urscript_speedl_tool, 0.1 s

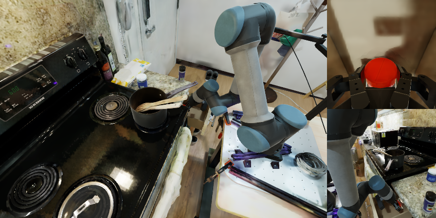R 142 791 675, -42 89 19, -41 0 -91, 53. Camera 845, 0 76 65, 100 0 0

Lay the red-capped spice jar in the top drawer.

speedl(in_tool([-0.001, 0.000, -0.003, 0.00, 0.00, 0.00]), a=5)
rq_move(61)
